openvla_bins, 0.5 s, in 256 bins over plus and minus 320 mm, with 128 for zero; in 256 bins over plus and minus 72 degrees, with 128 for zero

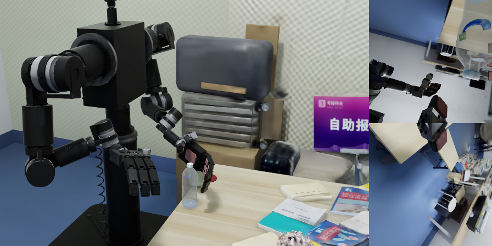R -146 243 1504, 88 45 -16, -34 35 -87, 117, tips -37 84 167, 69 210 227, 65 238 202, 64 257 170. L -4 157 1814, 19 -33 -93, -13 -94 31, 116, tips -34 -92 163, 52 -217 211, 47 -244 186, 43 -261 153. Camera 1000, 0 -94 -34

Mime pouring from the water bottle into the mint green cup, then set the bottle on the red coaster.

128 128 128 128 128 128 255 128 128 128 128 128 128 128 128 128 128 128 128 128 139 131 129 128 128 229 129 127 127 122 131 126 122 131 127 122 131 127
